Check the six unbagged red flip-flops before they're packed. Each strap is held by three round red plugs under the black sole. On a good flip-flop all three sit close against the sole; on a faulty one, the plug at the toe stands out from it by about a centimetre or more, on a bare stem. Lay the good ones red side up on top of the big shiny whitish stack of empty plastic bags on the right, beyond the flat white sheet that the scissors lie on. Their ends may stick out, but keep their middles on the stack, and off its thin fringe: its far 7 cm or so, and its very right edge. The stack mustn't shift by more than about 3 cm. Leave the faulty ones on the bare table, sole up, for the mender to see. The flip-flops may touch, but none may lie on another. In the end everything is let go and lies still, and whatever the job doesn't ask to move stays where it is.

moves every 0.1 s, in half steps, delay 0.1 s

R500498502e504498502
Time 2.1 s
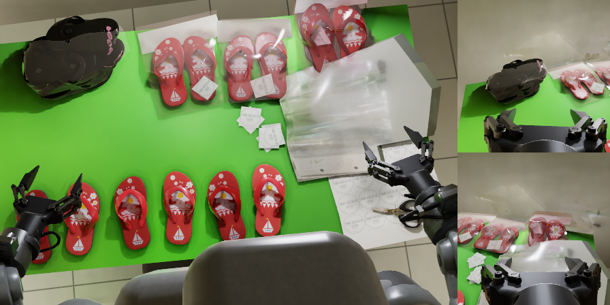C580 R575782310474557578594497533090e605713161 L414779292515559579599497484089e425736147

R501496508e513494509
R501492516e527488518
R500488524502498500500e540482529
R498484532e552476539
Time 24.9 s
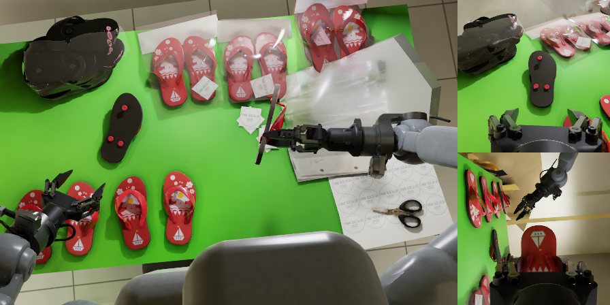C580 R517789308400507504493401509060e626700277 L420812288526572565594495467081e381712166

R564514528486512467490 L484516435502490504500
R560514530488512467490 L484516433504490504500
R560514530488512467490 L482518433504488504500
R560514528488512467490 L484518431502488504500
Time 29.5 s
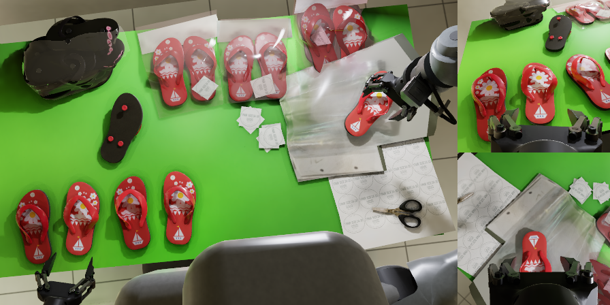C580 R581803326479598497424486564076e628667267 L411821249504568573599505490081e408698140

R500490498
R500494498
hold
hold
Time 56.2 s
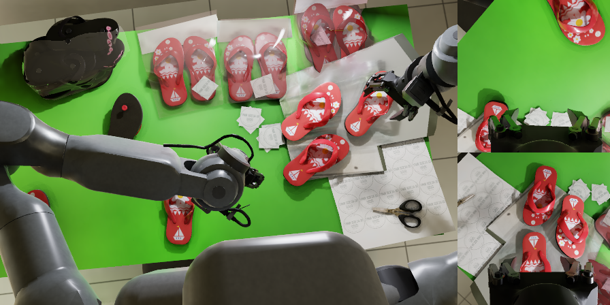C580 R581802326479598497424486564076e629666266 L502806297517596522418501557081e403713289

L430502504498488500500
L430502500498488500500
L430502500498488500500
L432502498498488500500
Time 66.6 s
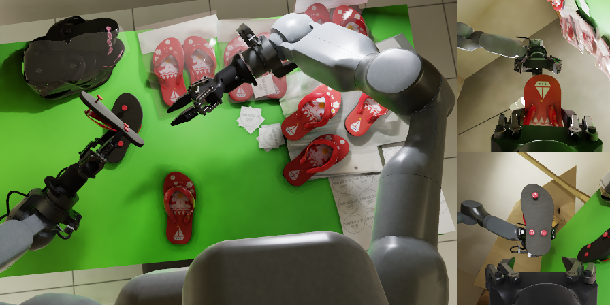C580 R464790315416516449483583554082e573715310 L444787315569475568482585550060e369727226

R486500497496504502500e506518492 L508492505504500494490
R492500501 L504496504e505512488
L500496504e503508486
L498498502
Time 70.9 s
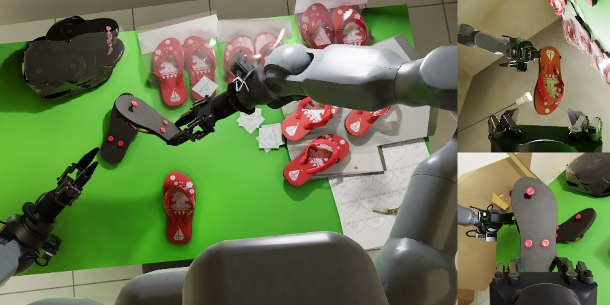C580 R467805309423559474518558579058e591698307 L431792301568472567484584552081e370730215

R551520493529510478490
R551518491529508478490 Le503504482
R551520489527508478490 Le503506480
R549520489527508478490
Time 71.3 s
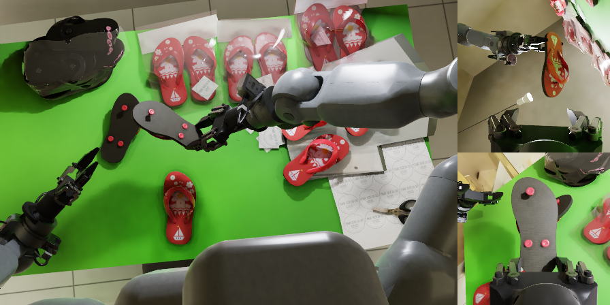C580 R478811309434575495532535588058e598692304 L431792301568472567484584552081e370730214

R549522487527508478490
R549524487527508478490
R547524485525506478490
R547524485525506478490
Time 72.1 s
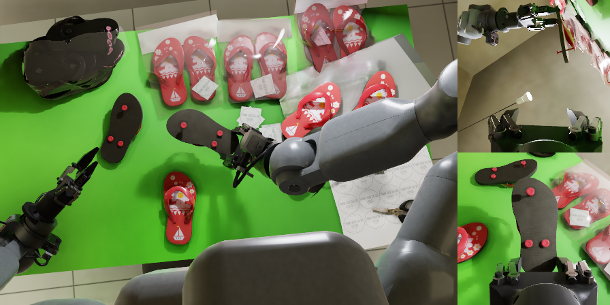C580 R496823309460586531547490588058e595694305 L431792301568472567484584552081e371731211

R500532496
R504532498
R502526498
R500522498
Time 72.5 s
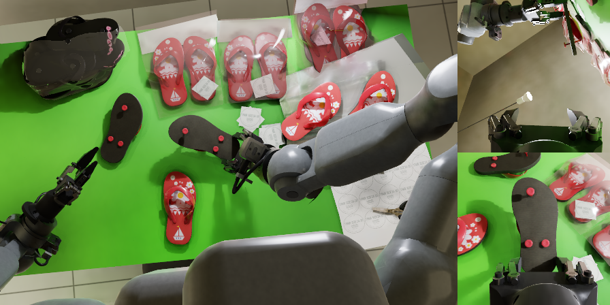C580 R497830308461587532546489588058e593699306 L430792301568472567484584552081e371731210

R500514498 Le505506482
R500510498 Le505506482
R500510498
R500512498
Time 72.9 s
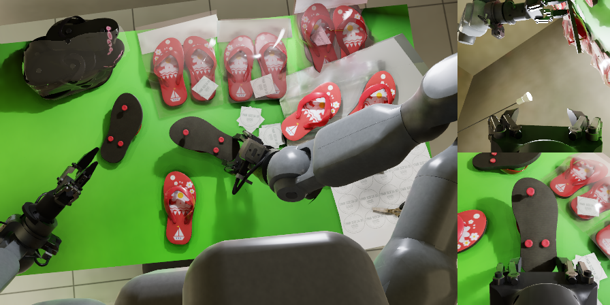C580 R497832308461587532546489588058e592701307 L431792301568472567484584551081e372732209

R500512498
R500512498
R500510498
R500506498500500500520 Le505504486
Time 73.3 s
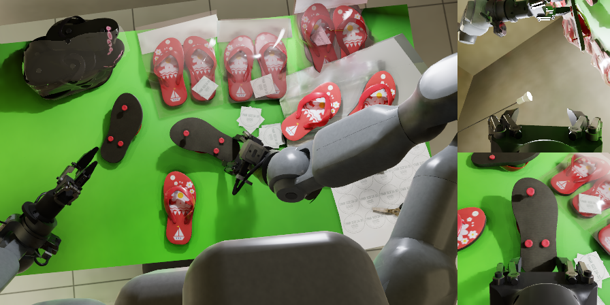C580 R497834308461587532546489588058e591702307 L430792301568472567484584552081e372732209

R498502500502500500520 Le505504486
R498500500502500500515
hold
hold
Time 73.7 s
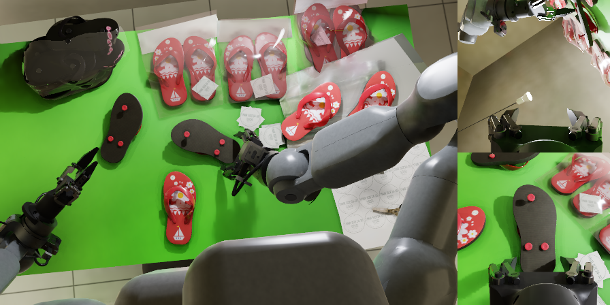C580 R497835308461586532546488588076e591703307 L431792301568472567484584552081e372733207

hold
hold
hold
hold
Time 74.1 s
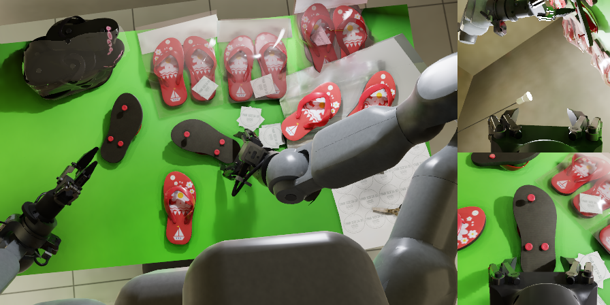C580 R497834308461586532546488588076e592701306 L431792301568472567484584552081e372733207

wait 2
R511458491
R519416483
R523396483
R523394483500504500500
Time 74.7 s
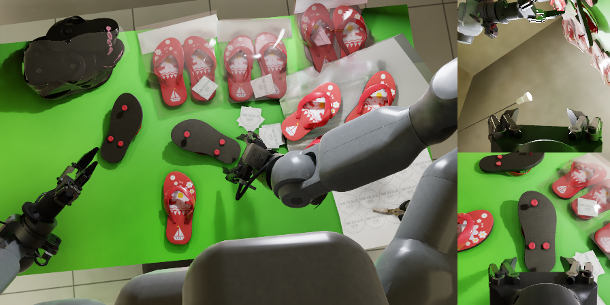C580 R499822304461587532546488588076e596695305 L431792301568472567484584552081e372733207

R510418477492514497500
R492440473488520495500
R472470470484524495507
R460492467480528495507
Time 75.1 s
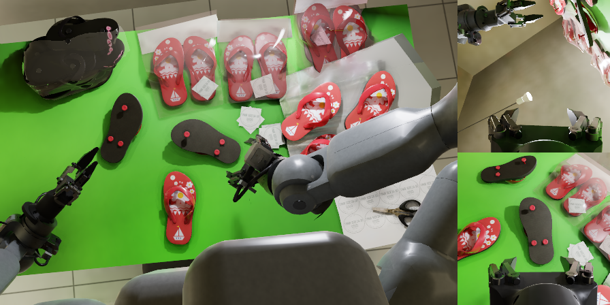C580 R501810298470591529558493581077e597690304 L431792301568472567484584552081e372733207

R454502465480528493505
R454504467480528493500
R452504465480528493500
R454504467480528493500
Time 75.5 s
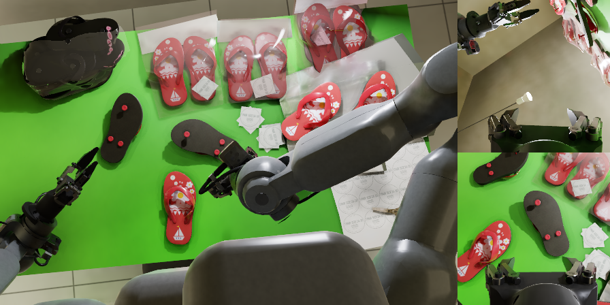C580 R494812291482596520575500566082e585696310 L431792301568472567484584552081e372733207

R452504467480528495500
R456506469480530493500
R458506467478530493500
R456506467478530493500
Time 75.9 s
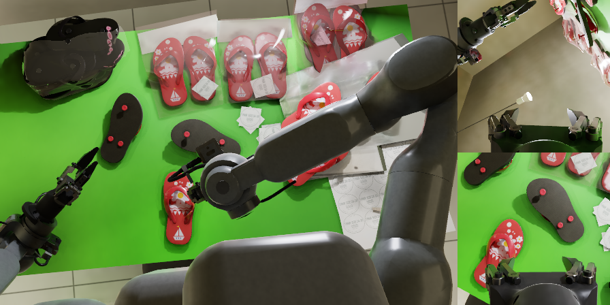C580 R488813284490599510587503549082e575702312 L431792301568472567484584552081e372733207

R458506467480530493500e460562497
R456506467480530493500e466572492
R457508459476532492500
R456506463478532493500
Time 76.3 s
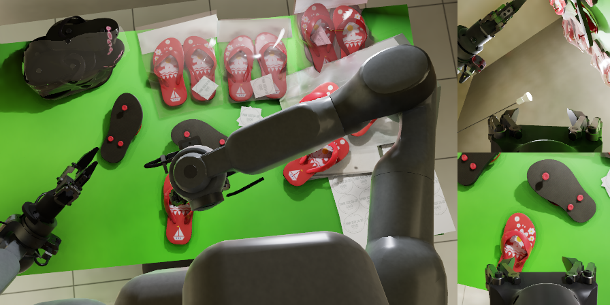C580 R480814276499600494597503525082e566714312 L431792301568472567484584552081e372733207

R471504480488518497500e487554485
R475504482490514497500e493560482
R476504474484520495500
R473504476486520497500
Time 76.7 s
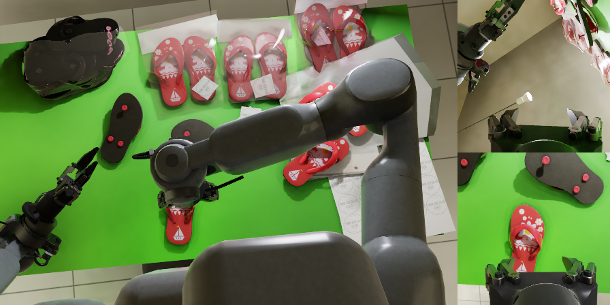C580 R475815272501599487599501513082e563722309 L431792301568472567484584552081e372733207

R483502489492512499500e495538484
R489500489494508498500e497540482
R487502487492510497500
R485502489492510497500
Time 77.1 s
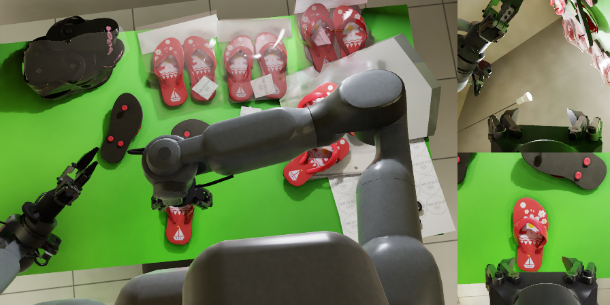C580 R472816269502598480600499503082e561729307 L431792301568472567484584552081e372733207

R487500491494510498500
R487500491494510500500e495528486
R489500491494508500500e497532482
R489502489494508498500
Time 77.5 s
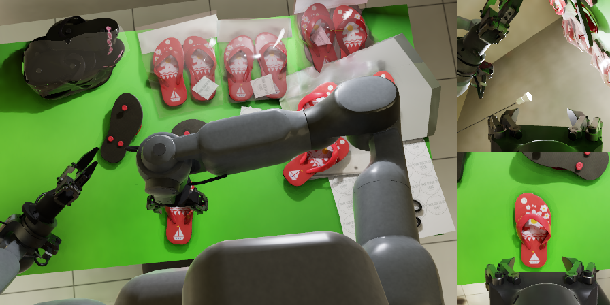C580 R470816267502597476600497496082e559733305 L431792301568472567484584552081e372733207

R492500495496506500500
R494498500
hold
hold
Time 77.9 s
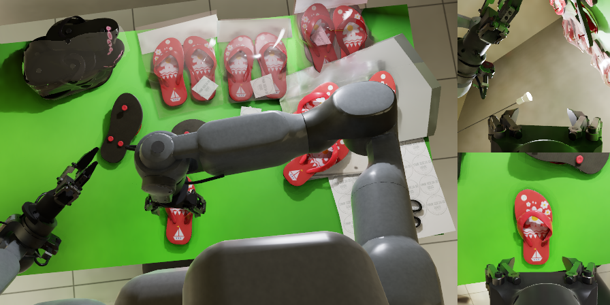C580 R469816267502597474600497494082e559736303 L431792301568472567484584552081e372733207

hold
R498526500
R500552498
R505564492
R505562492
R502554494e498536476
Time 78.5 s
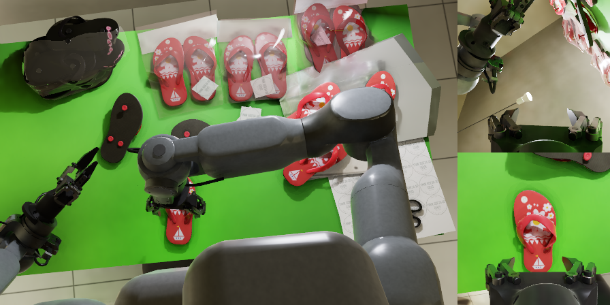C580 R469827266501597474600498494082e559739301 L431792301568472567484584552081e372733207

R502548494e498536476
R501540490
R499536492
R500522496500498498462
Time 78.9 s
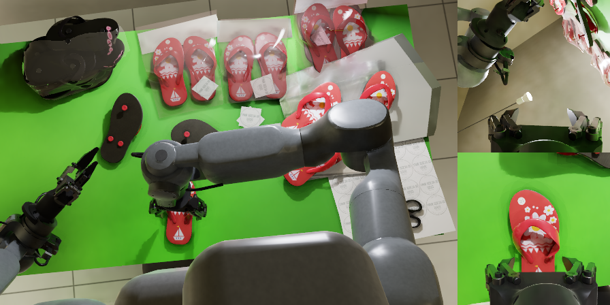C580 R469834266501597474600497494082e559744298 L431792301568472567484584552081e372733207

R500508496500498498462
R498500500500500500473
R500500500500500500486
R502502500500500500486
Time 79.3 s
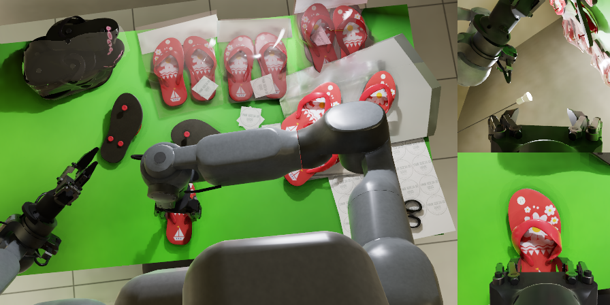C580 R469836265502597474600497494059e559744298 L431792301568472567484584552081e372733207

R502502500500500500486
R504468502502498504490
R504436504502496506490
R509432517505492514490
R514444525509490523490
R526458530508488529490
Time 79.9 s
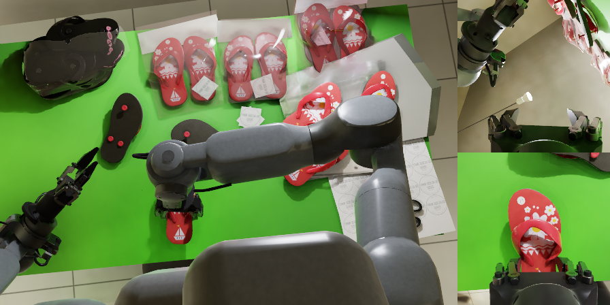C580 R470825266494597476600507500059e568740299 L431792301568472567484584552081e372733207

R530462534510484533490
R536466536512484533490
R536464534510486533490
R538464532510486533490e617474453
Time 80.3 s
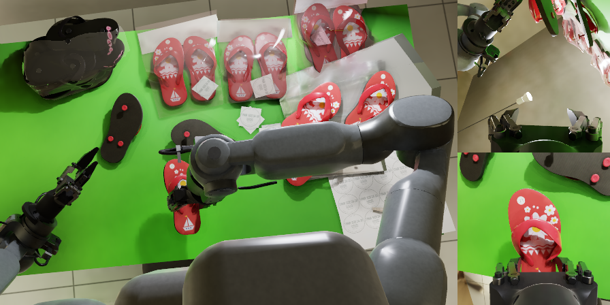C580 R474817271472594480594531514059e588734295 L431792301568472567484584552081e372733207

R538466534512486533490e614472445
R538468530510486533490
R540468531508486533490
R540468535508488531490
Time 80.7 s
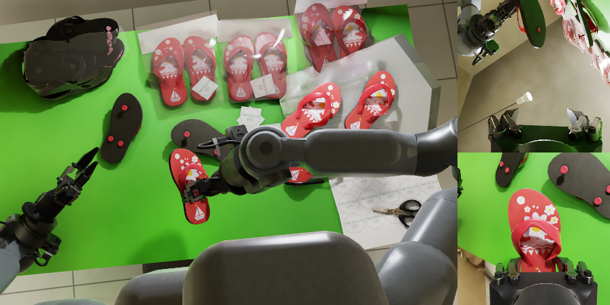C580 R479809277451585482580553530059e608728285 L431792301568472567484584552081e372733207

R540470535510488531490
R538470532510486533490
R540472533510486531490e555444459
R542472537510488531490e544442471
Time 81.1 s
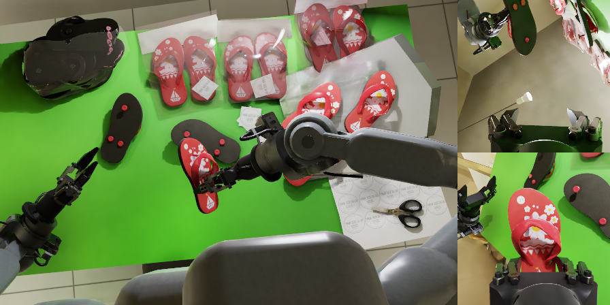C580 R484801282432571481560568542059e622720275 L431792301568472567484584552081e372733207

R542472537510486531490
R540474537510486529490
R538472534510484531490
R534470534510484533490e508474499
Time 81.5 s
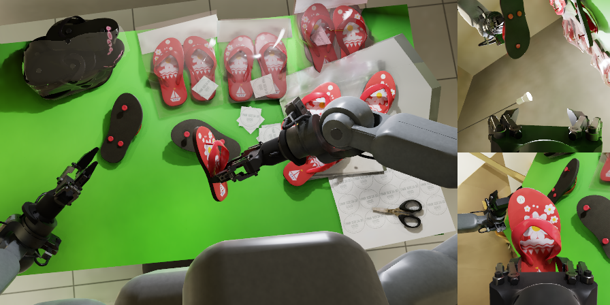C580 R490793287420554475535576554059e627713270 L431792301568472567484584552081e372733207

R534472536510486531490e501478508
R536472534510486531490
R532470536510486533490
R532474534510484531490
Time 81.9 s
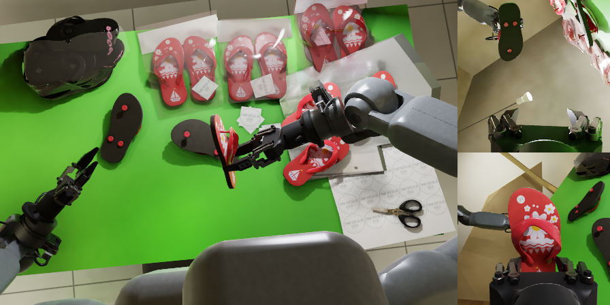C580 R497785293412535469509578562059e627712271 L431792301568472567484584552081e372733207

R528472530510482531490
R526472530510484533490
R524470532510484533490
R513486521505490518490
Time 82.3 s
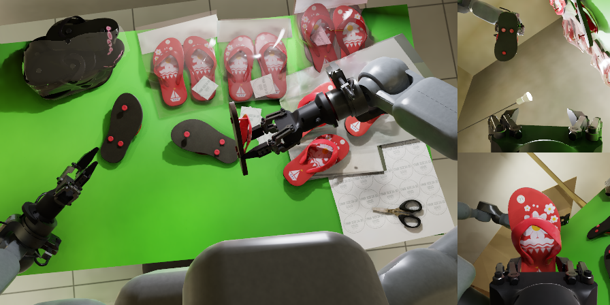C580 R504777297410515459482572567059e624715275 L431792301568472567484584552081e372733207

R499500512
hold
Re500492504
Re500490504
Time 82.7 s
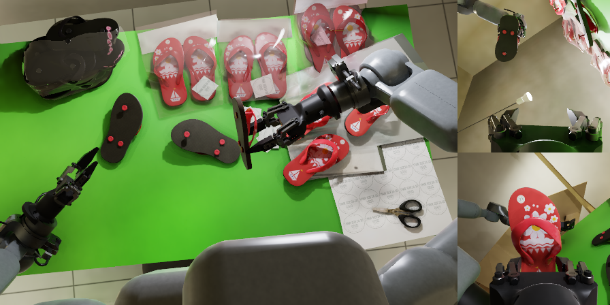C580 R504778299410514458480571567059e622716277 L431792301568472567484584552081e372733207

hold
hold
hold
R528506506509498491490
R557514512515496479490
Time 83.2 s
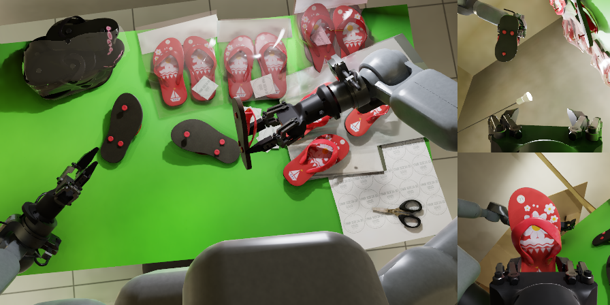C580 R505778298411517457480570568059e623714277 L431792301568472567484584552081e372733207

R573514519518496475490
R573514519518496475490
R571514517517494477490
R571514517517494477490
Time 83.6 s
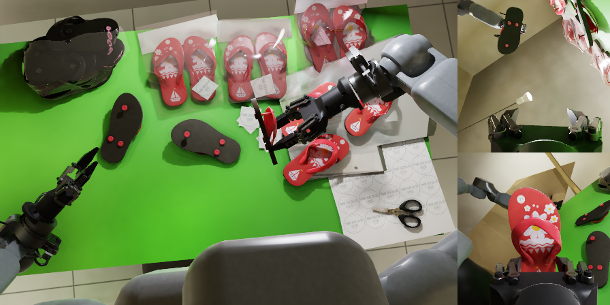C580 R520783302418538457489563577059e627707274 L431792301568472567484584552081e372733207

R571514517518494475490
R569512514517494477490e515460483
R569512514517496477490e515460483
R571516517518496475490
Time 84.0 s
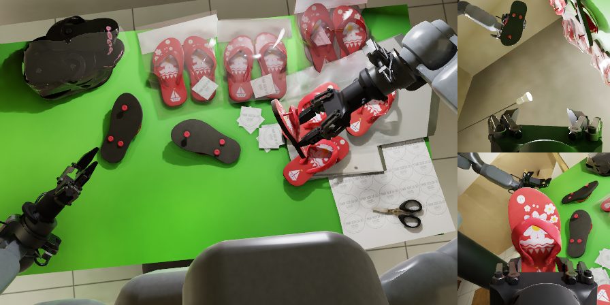C580 R534787305428557459495555584059e630701270 L431792301568472567484584552081e372733207

R571514517517494477490
R569514516517494477490
R569514514516496477490
R569512514516496477490
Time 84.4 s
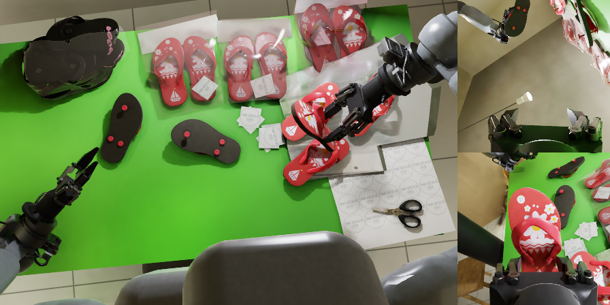C580 R549792308442573464500544590059e633696266 L431792301568472567484584552081e372733207

R569514512518494475490
R569514512517494477490
R567514514516494477490e509476479
R569514514516496477490e509478479
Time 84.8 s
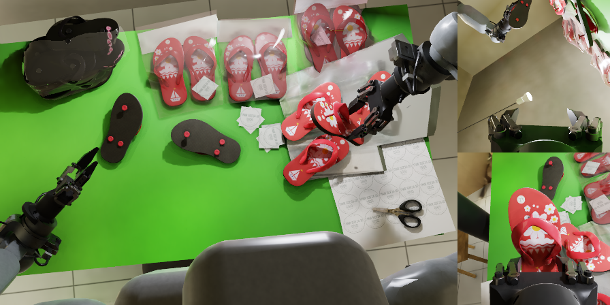C580 R564796311457586471503533594059e635694261 L431792301568472567484584552081e372733207

R569512514517494477490
R569514514517494477490
R567516512517494477490
R567516512517496477490
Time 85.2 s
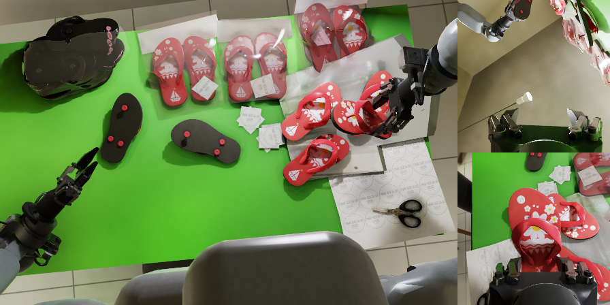C580 R579799315475595482502519598059e637692257 L431792301568472567484584552081e372733207

R567516510516496477490
R567516510516494477490
R567516510517494477490
R568516508517494477490
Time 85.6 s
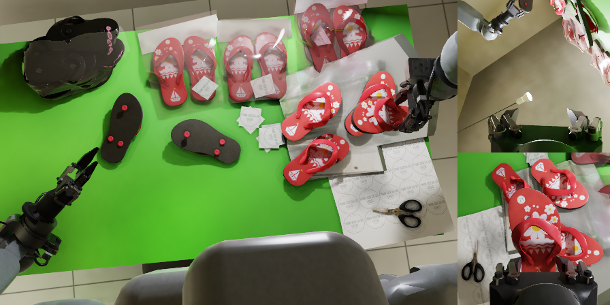C580 R594803319493600494500506600059e638692252 L431792301568472567484584552081e372733207

R568516508516494477490
R568516508516496477490
R566518508516496477490
R566522504515494479490
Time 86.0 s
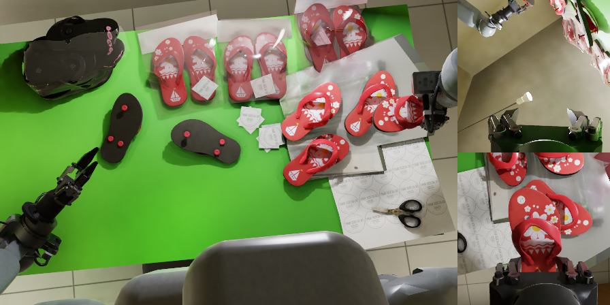C580 R608805323508600505497495600059e640692247 L431792301568472567484584552081e372733207

R556540502511494483490
R548554497509498485490
R528566494505498490490
R511568491
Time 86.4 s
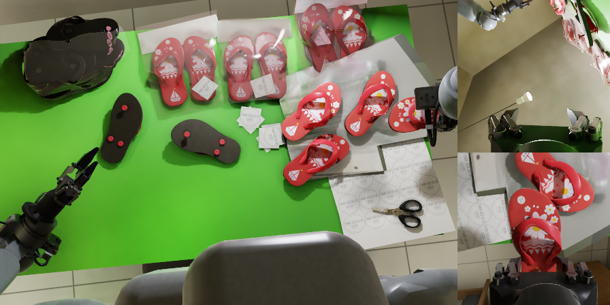C580 R619814326520597516492485599059e640693246 L431792301568472567484584552081e372733207

R505548490
R503538492
R500538496
R503536492
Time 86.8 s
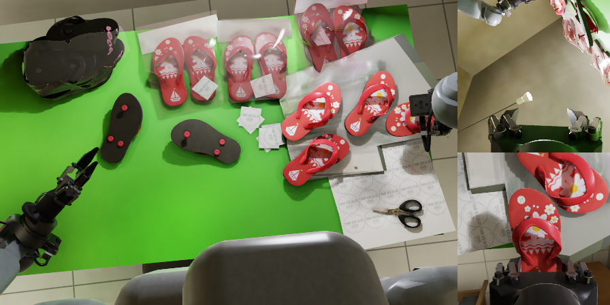C580 R619822325520597516492486599059e639693250 L431792301568472567484584552081e372733207

R503530492
R502524494e493498522
R500516494e495496518
R502510500
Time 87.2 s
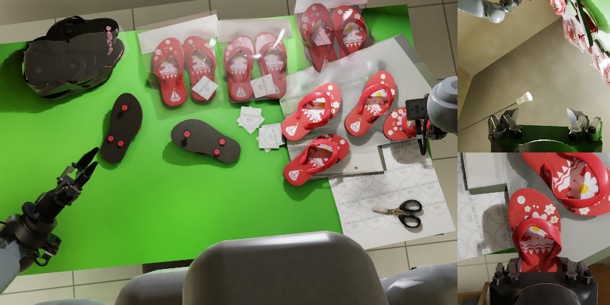C580 R619827324520597515492487599059e638693253 L431792301568472567484584552081e372733207

R500510504
R502514498
R502516496
R502516494
